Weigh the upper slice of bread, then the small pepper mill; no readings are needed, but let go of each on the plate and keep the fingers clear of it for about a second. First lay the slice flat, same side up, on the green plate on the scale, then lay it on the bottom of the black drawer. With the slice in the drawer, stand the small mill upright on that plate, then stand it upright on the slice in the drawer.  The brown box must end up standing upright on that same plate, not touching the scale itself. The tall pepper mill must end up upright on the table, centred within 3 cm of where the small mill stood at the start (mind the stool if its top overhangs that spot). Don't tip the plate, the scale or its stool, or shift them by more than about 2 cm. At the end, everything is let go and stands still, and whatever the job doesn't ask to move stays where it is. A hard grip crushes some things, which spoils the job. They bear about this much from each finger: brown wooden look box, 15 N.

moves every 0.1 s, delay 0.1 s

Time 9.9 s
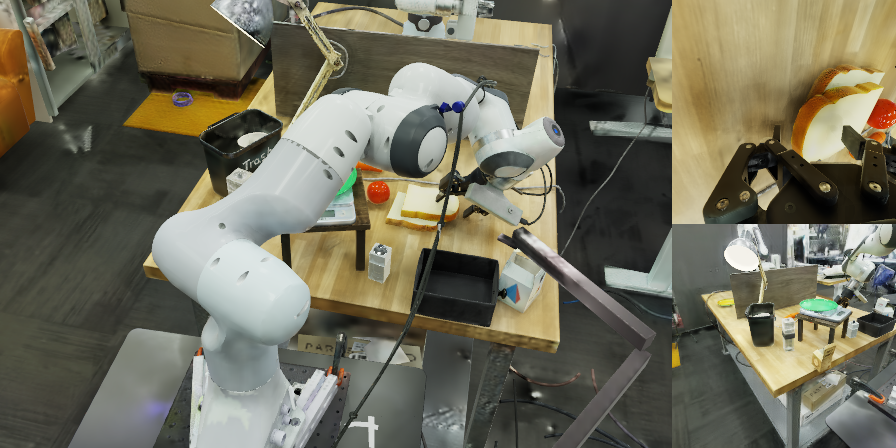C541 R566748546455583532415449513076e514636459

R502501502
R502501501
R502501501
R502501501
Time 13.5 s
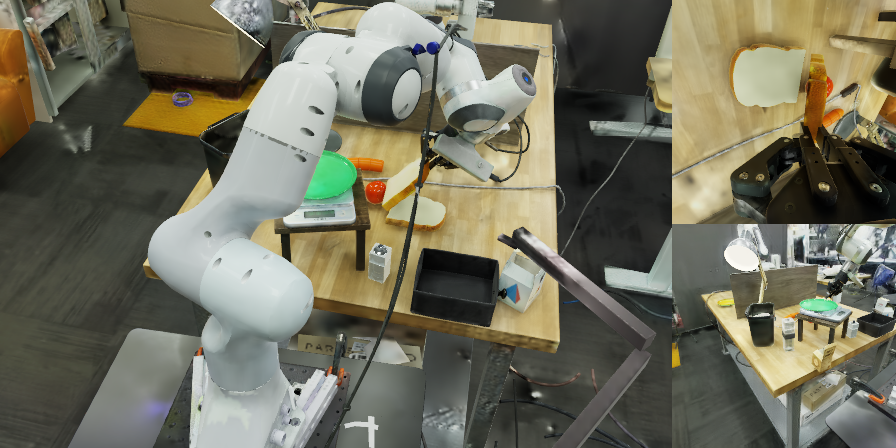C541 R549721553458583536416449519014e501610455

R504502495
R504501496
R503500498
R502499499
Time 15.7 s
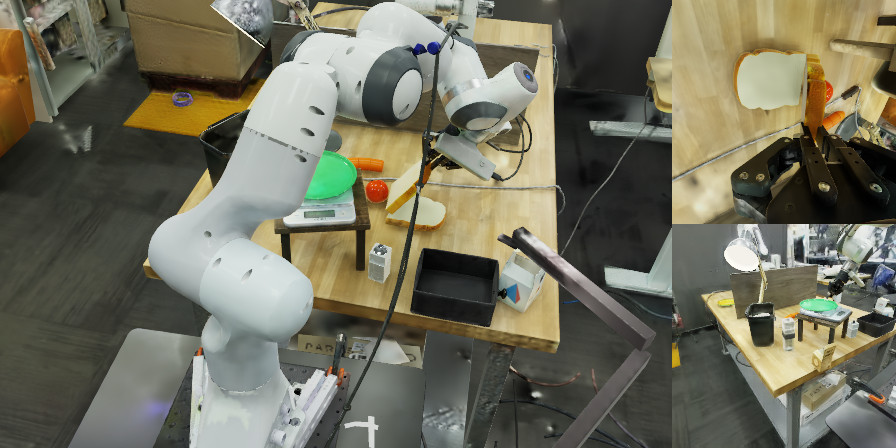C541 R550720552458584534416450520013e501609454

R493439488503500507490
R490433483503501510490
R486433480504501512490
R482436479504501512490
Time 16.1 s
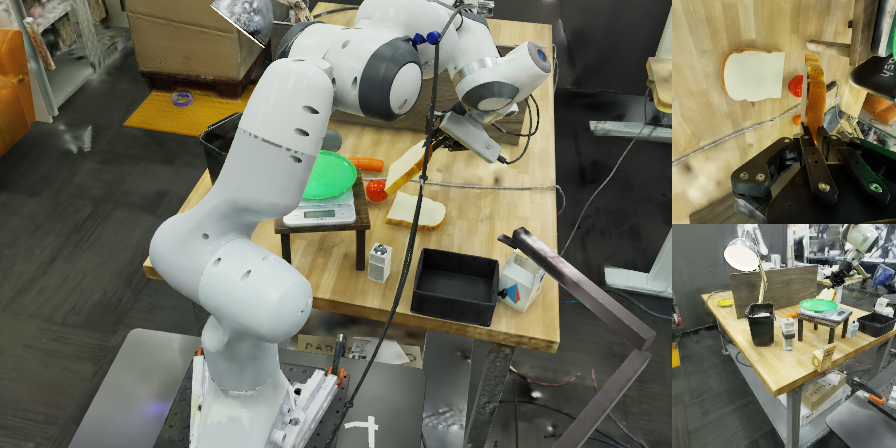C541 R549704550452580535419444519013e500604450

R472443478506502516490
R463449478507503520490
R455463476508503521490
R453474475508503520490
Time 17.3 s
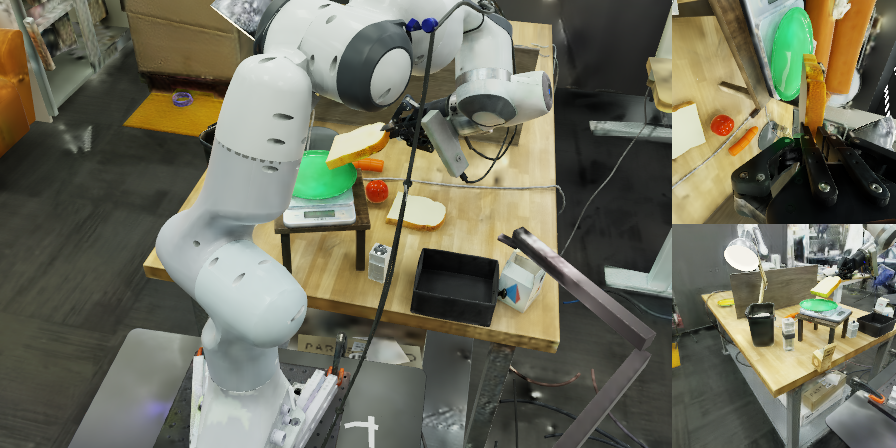C541 R521685532425550542450414513012e495590434

R475499484505503504490
R479499487505503504490
R479499488505503504490
R481500489505503504490
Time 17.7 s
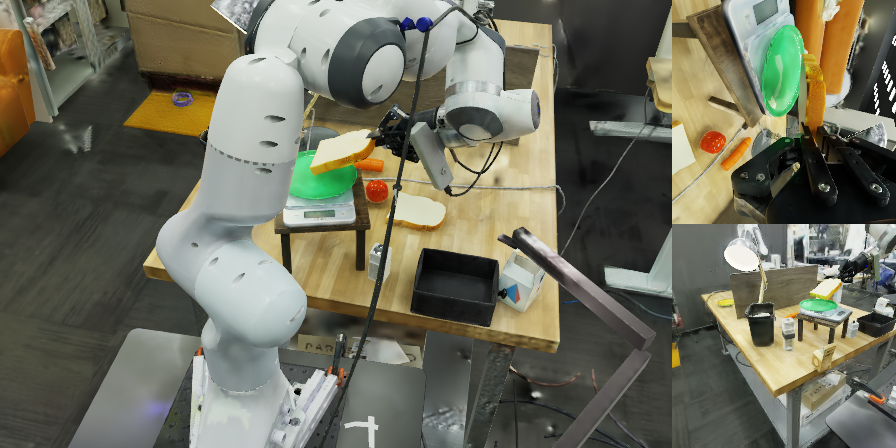C541 R514686527422546543455412512012e493587432

R487502492505503502490
R491503495505503501490
R495504497504503500490
R497505499504503500490
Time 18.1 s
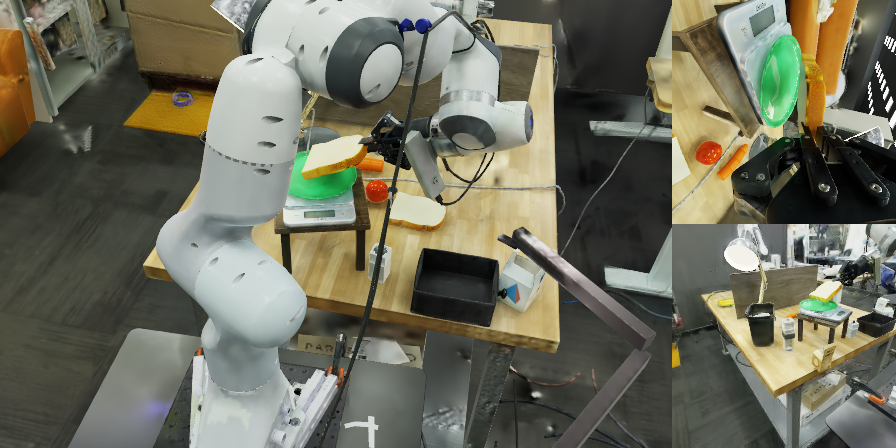C541 R511687525421543543457410511012e492587431

R498506500504503499490
R499507501504504499490
R500506502504504499490
R501505502504504499490
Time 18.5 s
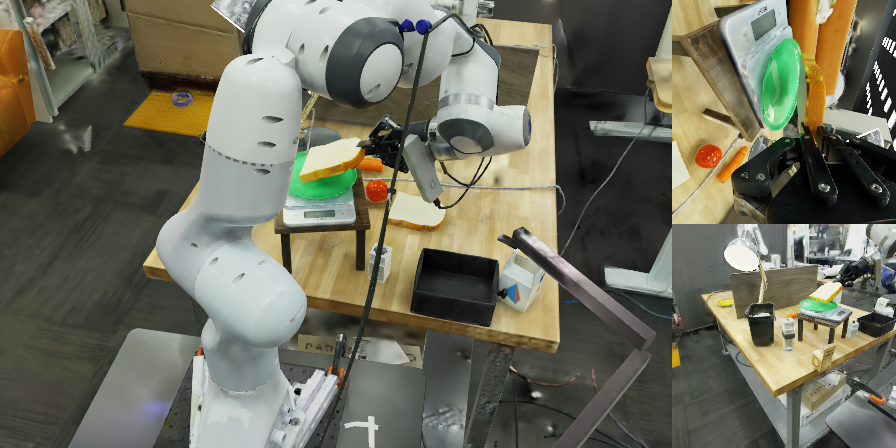C541 R509689524420542543458410510012e492587431

R501504503503504499490
R502504503503504499490
R502503504503504499490
R502503504503504499490
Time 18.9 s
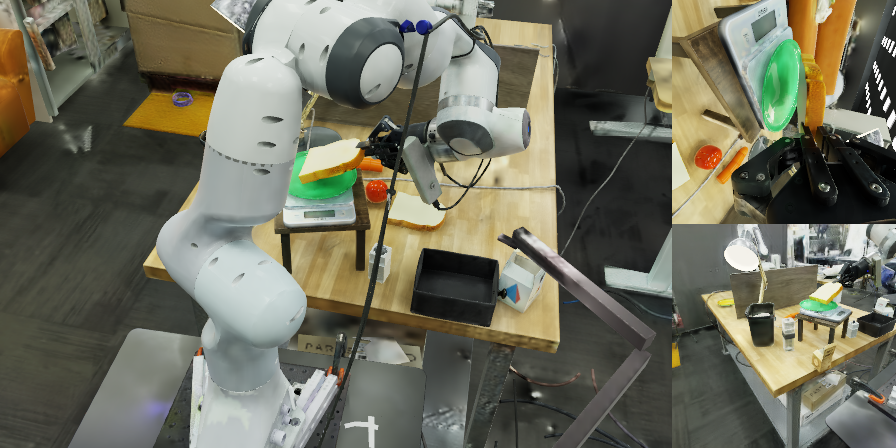C541 R509689524420542544458410510012e492587431

R502504503503503498490
R501503501502502498490
hold
hold
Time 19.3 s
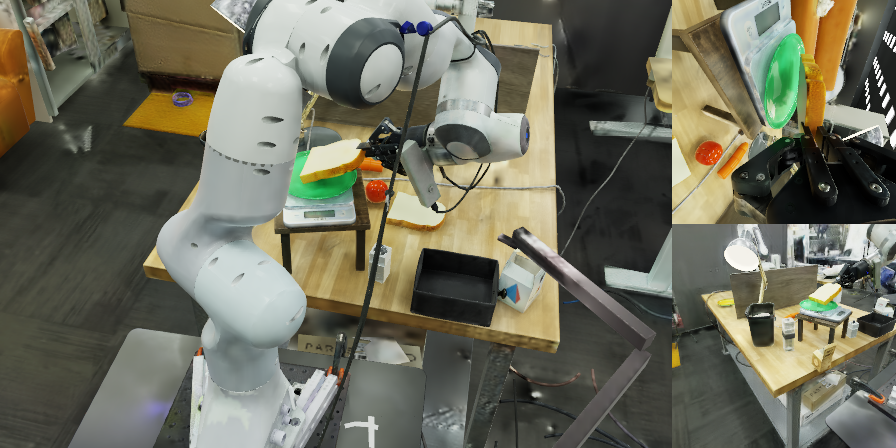C541 R510690524422541547458410509012e492587431

R500498500
R500497500
R499497499
R499498499
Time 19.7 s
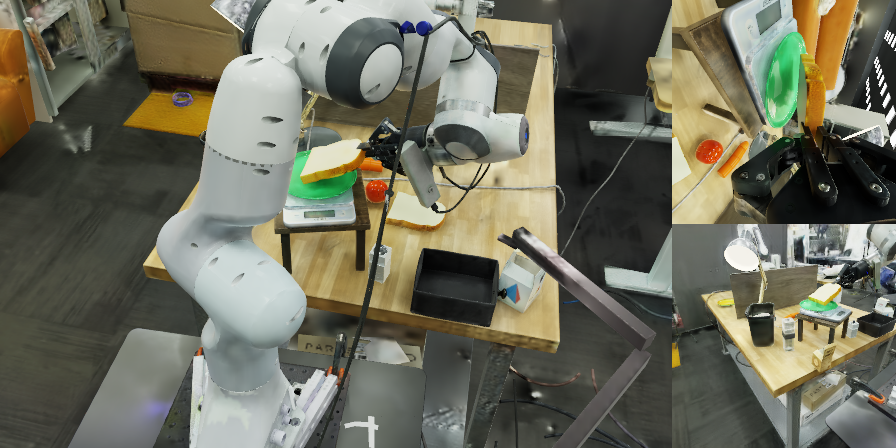C541 R510690525422542547457410509012e492587431

hold
hold
hold
hold
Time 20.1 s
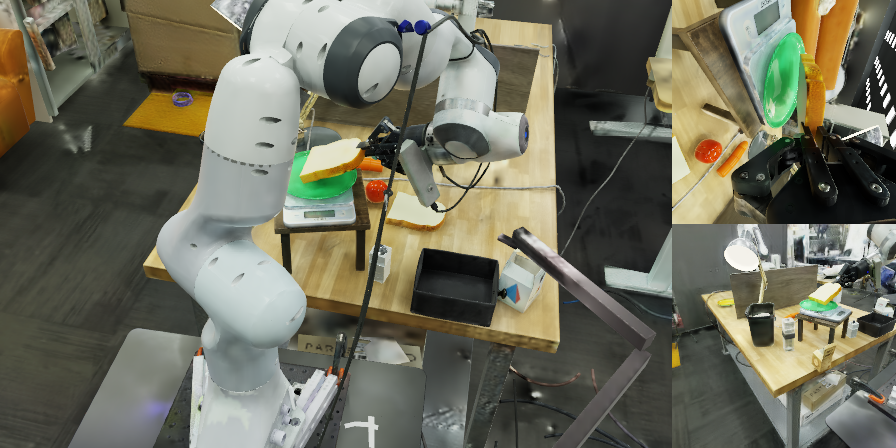C541 R510690524423542548457410509012e491586430

hold
R500505502
R499510503499499500490
R499513504
R499516504
R500515504
R500512504
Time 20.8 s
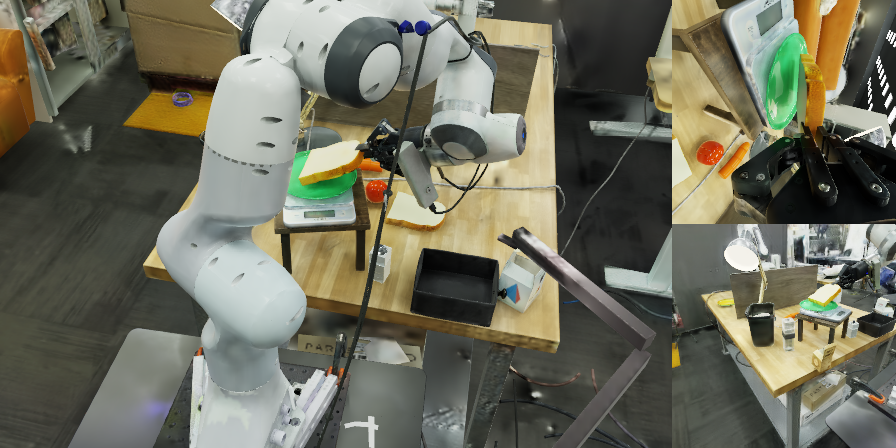C541 R509691525423543547457410510012e492586431

R504507503500498501524
R507504503500498501524
R506504503500498501540
R504506504500498501535
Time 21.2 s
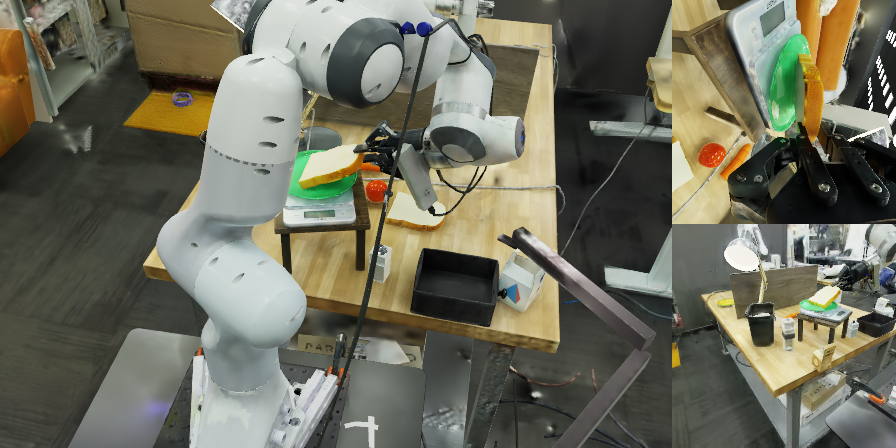C541 R509692525423543547457410510020e492587431

R505512504500498501526
R507517503500498501517
R508522503500498501508
R509525504
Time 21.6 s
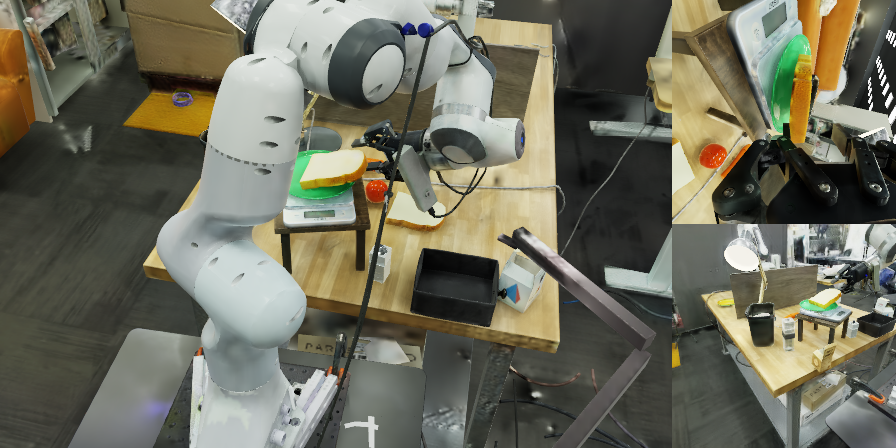C541 R509694524422542547457410510056e493587432

R509526504
R509526505
R509520505
R509514505
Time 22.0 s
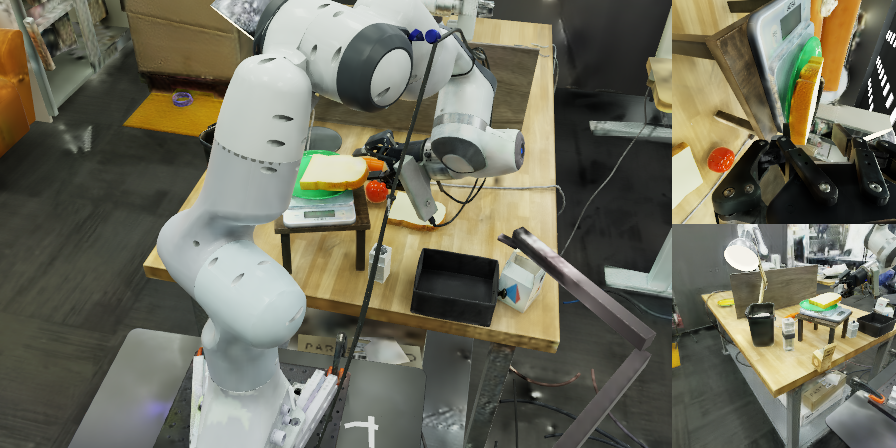C541 R509699524422542546457410510056e495590434

R514509503499495500500
R517507502498492500500
R516506500497491501500
R514506498495488503500
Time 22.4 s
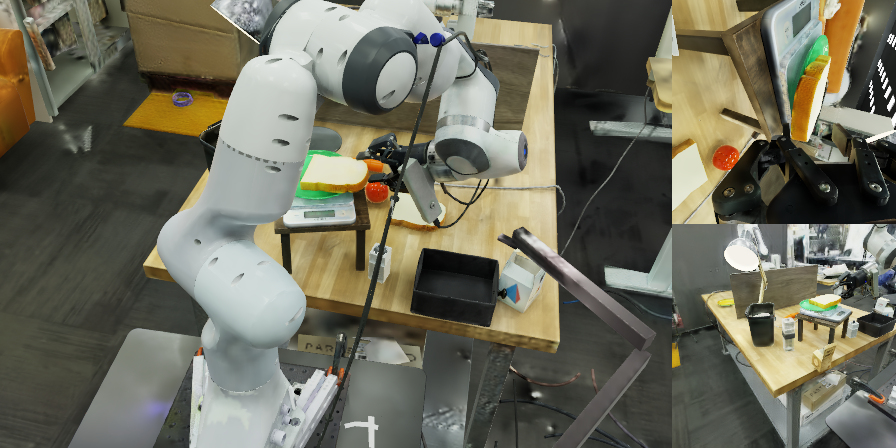C541 R512701524422544545455411510056e497591435

R513506496493486504500
R513506495492484504500
R513507495491484504500
R512507495491484504500
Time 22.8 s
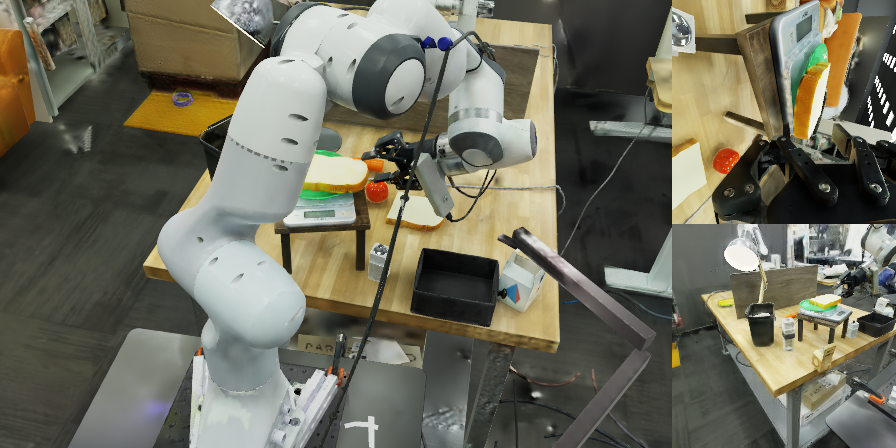C541 R514701524418545536455411508056e500594437

R511508495490484504500
R510508495490483504500
R509508496490483504500
R507509497491487503500
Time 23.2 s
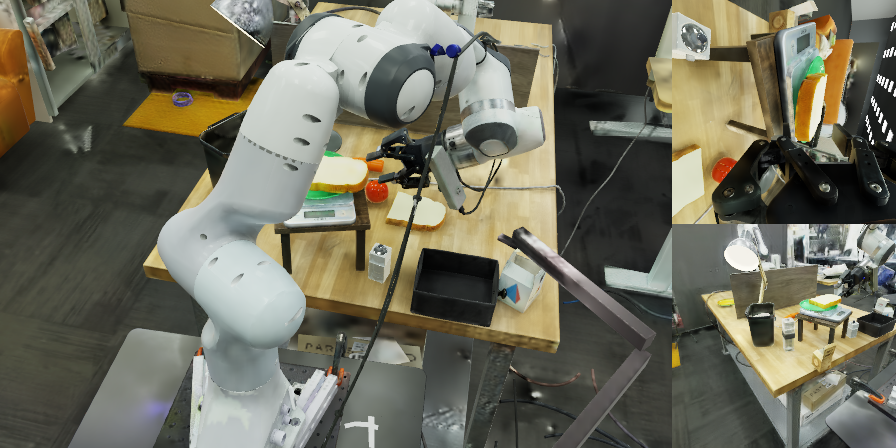C541 R516701522413545521455411507056e504600441

R505509499493491503500
R504509498494494502500
R503507497495495502500
R502506496495495502500
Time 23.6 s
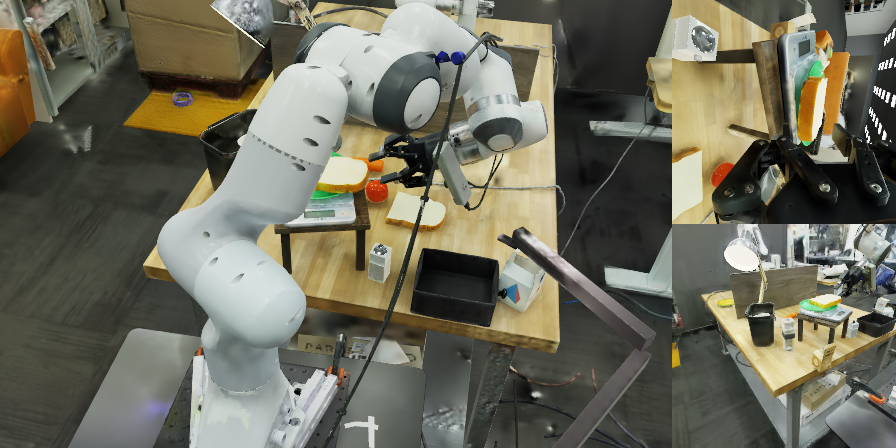C541 R517701523412545514456411507056e506604444

R502505495495495502500
R502505497497497501500
R503505500
R502502500
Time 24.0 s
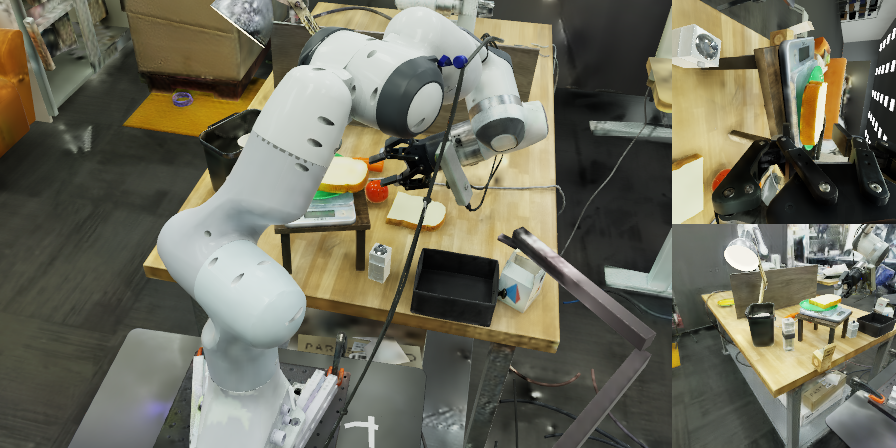C541 R517702522411544510457410509056e508606445

hold
hold
R500498499
hold
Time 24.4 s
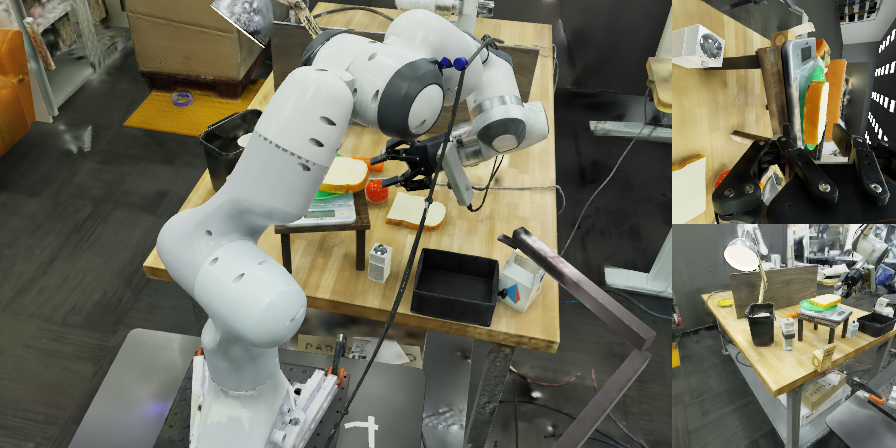C541 R518703522410544509457410509056e508608446

hold
R499499499
R499499499
R498499499
R498499499
R498499499
R499499499
R499499499
R498499499
R498499499
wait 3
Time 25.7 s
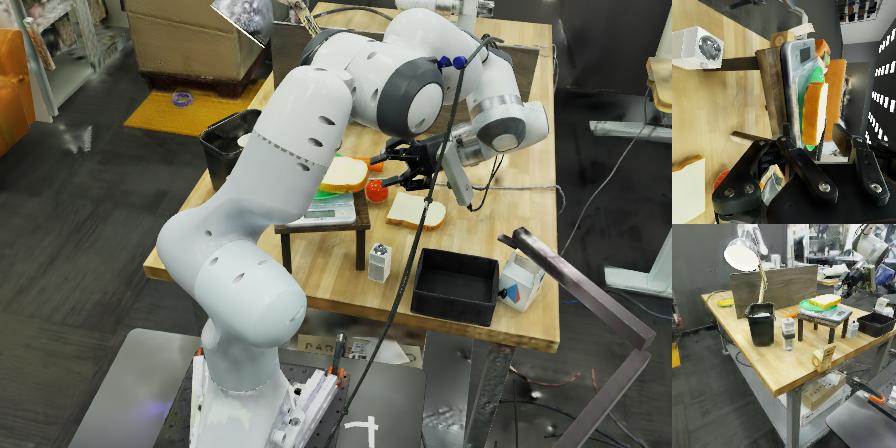C541 R518703521410544509457410509056e508607446

hold
R501501501
R501502502
R501502502
R501502502
R496501500499497500500
R490501498497495501500
R485501497495492501500
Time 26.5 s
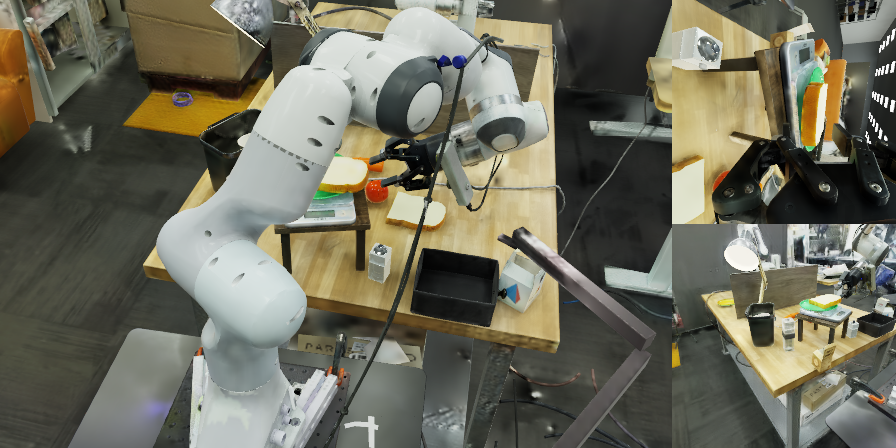C541 R517703521410544509457410509056e507607446

R481500496494491502500
R479499497495493502500
R478498499495495502500
R485498499496497502500
